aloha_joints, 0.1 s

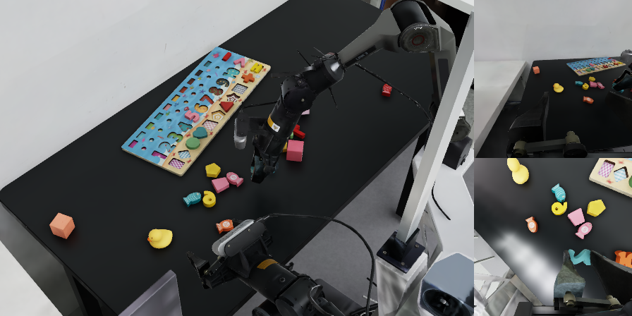R joints 46 109 -66 7 29 2, 280 19 60, 17 31 -93, 62 -77 -14, 37. L joints -7 -1 3 -3 19 2, 175 270 170, 94 -15 -31, -16 -99 -1, 100. Camera -267 723 1117, 43 -50 -75, -77 -64 -1
[-0.129, -0.024, 0.045, -0.059, 0.339, 0.039, 1.00, 0.806, 1.906, -1.144, 0.127, 0.513, 0.030, 0.36]

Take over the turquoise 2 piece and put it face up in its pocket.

[-0.150, 0.177, -0.043, -0.094, 0.353, 0.017, 0.59, 0.722, 1.882, -1.166, 0.347, 0.581, 0.185, 0.00]
